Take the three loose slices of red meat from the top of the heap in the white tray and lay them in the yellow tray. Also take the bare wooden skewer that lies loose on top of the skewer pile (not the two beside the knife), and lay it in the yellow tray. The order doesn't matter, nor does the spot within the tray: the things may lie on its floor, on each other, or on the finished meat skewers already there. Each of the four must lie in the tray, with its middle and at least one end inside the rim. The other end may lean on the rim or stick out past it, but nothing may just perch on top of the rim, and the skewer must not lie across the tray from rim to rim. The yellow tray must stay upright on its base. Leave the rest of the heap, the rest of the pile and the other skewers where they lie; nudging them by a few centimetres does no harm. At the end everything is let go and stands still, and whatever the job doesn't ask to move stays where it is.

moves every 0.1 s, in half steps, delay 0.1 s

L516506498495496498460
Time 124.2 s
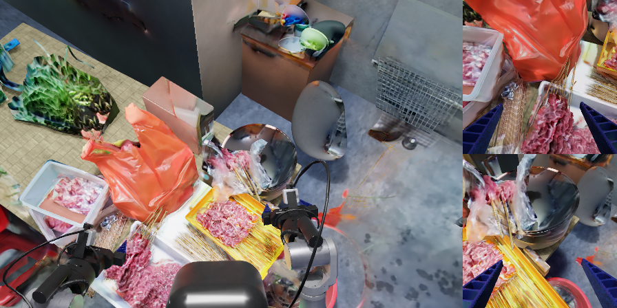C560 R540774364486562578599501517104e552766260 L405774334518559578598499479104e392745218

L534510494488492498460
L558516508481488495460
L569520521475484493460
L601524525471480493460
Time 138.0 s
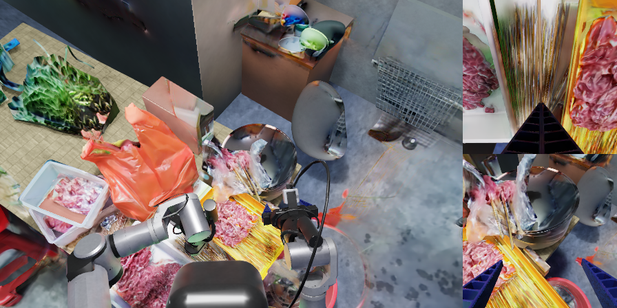C560 R540774364486562578599501517104e552766260 L478803336502600503559496581002e417732307

L592482590520506485500
L587500583516504487500
L574506578515502489500
L550524553508500494500
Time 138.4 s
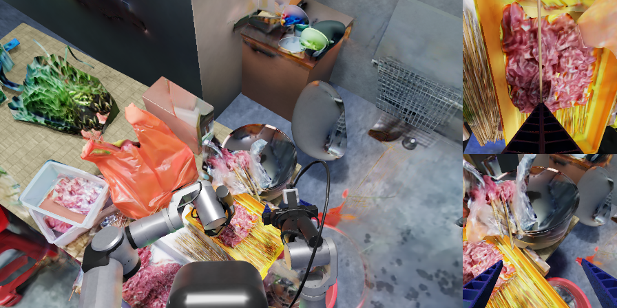C560 R540774364486562578599501517104e552766260 L494799351512598515561481577002e427729310

L528540530504500498500
L507538512
L502526504
L498512501
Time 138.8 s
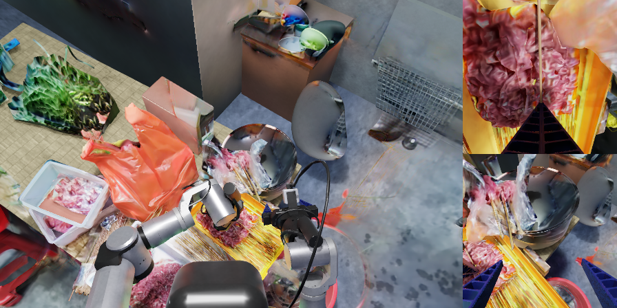C560 R540774364486562578599501517104e552766260 L501805359515597519561476575002e435730310

hold
hold
hold
L500498500500500500540
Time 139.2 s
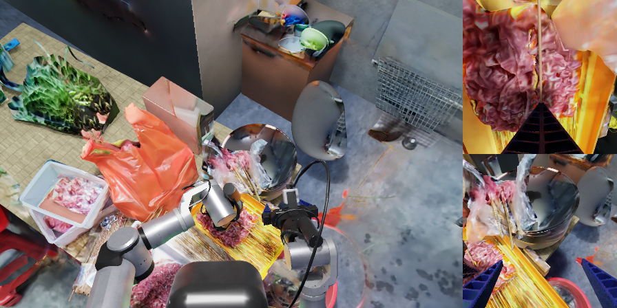C560 R540774364486562578599501517104e552766260 L501806359515597519561476576002e435731310

L500498500500500500540
L499482498500500500540
L497466497500500500535
L477458481501510502523
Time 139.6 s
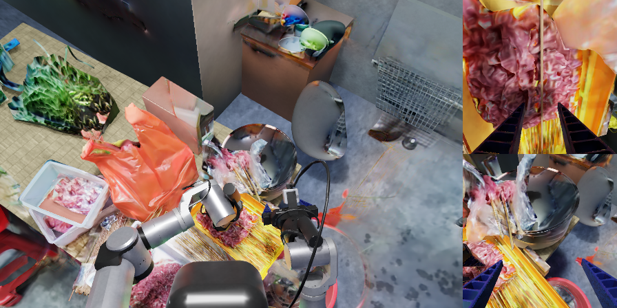C560 R540774364486562578599501517104e552766260 L501805358515597519561476576052e434730310

L459458465501520502510
L439478447498540505500
L431494438498554510500
L423504435496556512500
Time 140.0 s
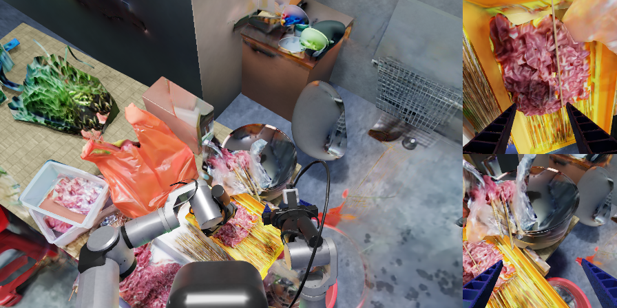C560 R540774364486562578599501517104e552766260 L491798351515598515576479561068e422728310

L426506431496556512500
L424512432496556512500
L424516432496556510500
L422520433496556510500
